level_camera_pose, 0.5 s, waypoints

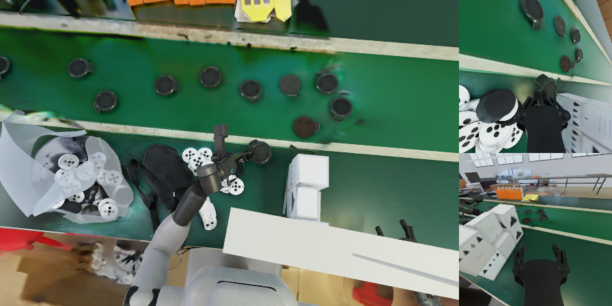R 485 998 -21, -25 29 92, 97 3 25, 72. L 64 1140 241, 50 73 47, 82 -57 0, 13. Camera 1205, -1 98 20, 100 1 0
R621749245475529592597503525072 L516785310550573547582443500013

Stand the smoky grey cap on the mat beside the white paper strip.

L524790288563572529577443474000
